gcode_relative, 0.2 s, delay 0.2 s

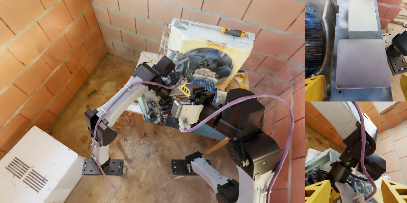R 147 -105 483, 67 67 -31, 58 -20 79, 52. L 228 -142 279, -26 -69 -68, -96 25 11, 78. Camera -100 -20 916, 47 -1 -88, 0 -100 1

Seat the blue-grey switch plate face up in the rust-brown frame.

T1 G91 G1 X0.0 Y0.0 Z0.0 A0.0 B0.0 C0.0 S52.5
T2 G91 G1 X-0.7 Y-3.5 Z-3.0 A0.1 B-0.1 C-0.1 S77.9
